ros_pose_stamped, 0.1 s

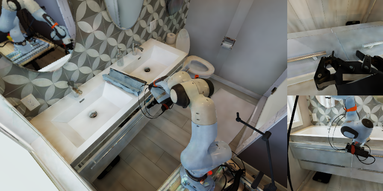R 589 -197 -114, 45 24 -86, -12 97 21, 84. Camera -9 426 1043, 48 -43 -76, -67 -74 0
pose: {position: {x: 0.5894, y: -0.1967, z: -0.1138}, orientation: {x: -0.033, y: 0.964, z: 0.118, w: 0.235}}
gripper: {position: 0.0836}

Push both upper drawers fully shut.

pose: {position: {x: 0.6474, y: -0.1842, z: -0.1050}, orientation: {x: -0.031, y: 0.960, z: 0.118, w: 0.251}}
gripper: {position: 0.0834}
